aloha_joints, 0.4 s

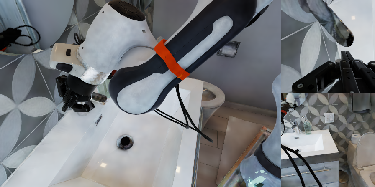R joints 59 2 -17 -134 0 173 -66, 476 433 270, 43 39 -82, -82 -22 -53, 0. Camera 58 501 644, 58 -48 -66, -64 -77 0
[1.038, 0.027, -0.297, -2.347, 0.008, 3.017, -1.156, 0.01]

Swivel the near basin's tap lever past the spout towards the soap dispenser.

[1.038, 0.021, -0.297, -2.354, 0.005, 3.012, -1.152, 0.00]
